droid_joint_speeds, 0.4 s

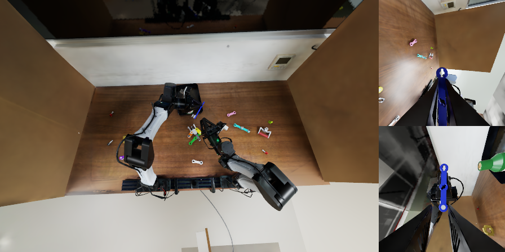R joints 36 77 15 73 7 102, 308 -51 261, 86 48 18, 6 26 -96, 29. L joints -17 109 87 -16 66 -50, 403 -39 264, 2 -97 -25, -5 -25 97, 13. Camera 28 26 910, 37 0 -93, -4 -100 -1

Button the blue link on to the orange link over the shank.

[-0.01, 0.19, 0.19, 0.00, -0.01, -0.01, 0.69, 0.00, 0.00, 0.00, 0.00, 0.00, 0.00, 1.00]
